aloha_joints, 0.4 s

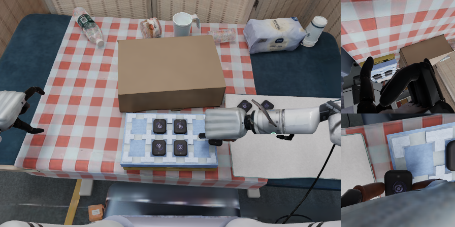R joints 59 -66 -7 -100 -114 41 -27, 299 -132 96, -1 -1 -100, 17 98 -1, 39, tips -5 90 127, -14 123 156, -17 76 90, -33 82 79, -47 83 64. L joints -12 -69 -2 -90 81 74 6, 353 380 132, 31 -66 -68, 94 9 34, 98, tips 32 70 140, 41 157 143, 33 86 79, 49 84 69, 60 88 52. Camera 13 15 723, 50 -2 -87, 0 -100 2
[-0.204, -1.210, -0.035, -1.572, 1.408, 1.293, 0.110, 1.00, 0.032, 0.070, 0.140, 0.041, 0.157, 0.143, 0.033, 0.086, 0.079, 0.049, 0.084, 0.069, 0.060, 0.088, 0.052, 1.031, -1.144, -0.129, -1.738, -1.997, 0.717, -0.478, 0.38, -0.005, 0.090, 0.127, -0.014, 0.123, 0.156, -0.017, 0.076, 0.090, -0.033, 0.082, 0.079, -0.047, 0.083, 0.064]

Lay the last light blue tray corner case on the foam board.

[-0.204, -1.210, -0.035, -1.572, 1.408, 1.293, 0.110, 1.00, 0.032, 0.070, 0.140, 0.041, 0.157, 0.143, 0.033, 0.086, 0.079, 0.049, 0.084, 0.069, 0.060, 0.088, 0.052, 0.909, -1.137, -0.110, -1.657, -1.898, 0.741, -0.481, 0.19, -0.005, 0.090, 0.127, -0.014, 0.123, 0.156, -0.017, 0.076, 0.090, -0.033, 0.082, 0.079, -0.047, 0.083, 0.064]
